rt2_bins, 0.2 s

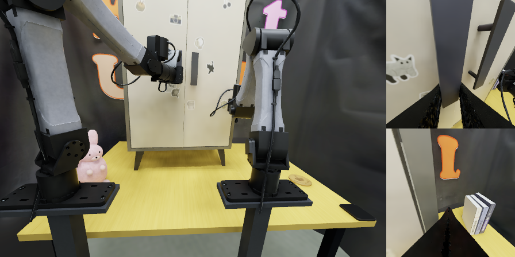R 488 -346 374, 91 -41 2, -41 -91 0, 0. L 421 -18 487, 91 -40 -7, -40 -92 0, 29. Camera -307 -13 447, 96 -11 -26, -10 -99 5

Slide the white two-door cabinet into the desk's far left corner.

0 130 138 128 128 128 128 253 132 139 129 128 128 129 255
